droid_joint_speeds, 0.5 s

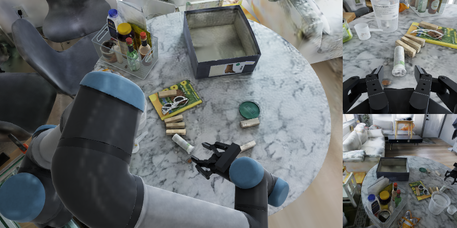R joints -238 -51 88 -73 -63 199, 457 -259 70, 1 85 -53, 100 -1 0, 54. Camera 193 -356 885, 34 30 -89, 66 -75 0

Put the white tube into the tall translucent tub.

[0.04, 0.04, 0.16, -0.22, 0.03, 0.03, 0.36]
